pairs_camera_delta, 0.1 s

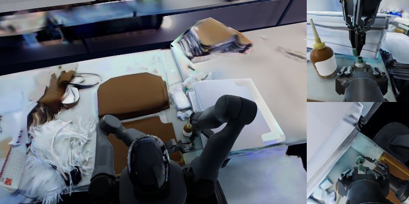R 270 265 1221, 3 56 83, -69 61 -39, 21. L 284 313 1273, 87 5 50, 27 79 -55, 37. Camera 1284, -3 -56 -83

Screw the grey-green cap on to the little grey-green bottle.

R: position x=+7 y=+15 z=+3 rotation rx=-0.4 ry=+0.1 rz=+0.1 grip=-21 | L: position x=+0 y=+0 z=+0 rotation rx=+0.0 ry=-0.1 rz=+0.0 grip=-37
